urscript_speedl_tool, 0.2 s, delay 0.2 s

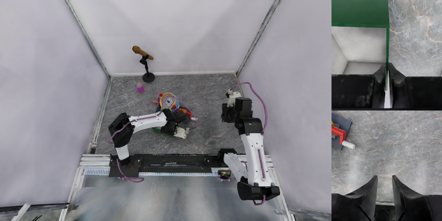R 301 733 382, -4 70 71, 100 -1 6, 27. L -47 892 351, 0 100 4, -33 4 -94, 3. Camera 971, -4 87 50, 100 5 0

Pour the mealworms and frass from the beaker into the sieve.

speedl(in_tool([0.000, 0.000, 0.000, 0.00, 0.00, 0.00]), a=5) # right
rq_move(174) # right
speedl(in_tool([0.000, 0.001, -0.014, 0.01, 0.01, 0.00]), a=5) # left
rq_move(177) # left
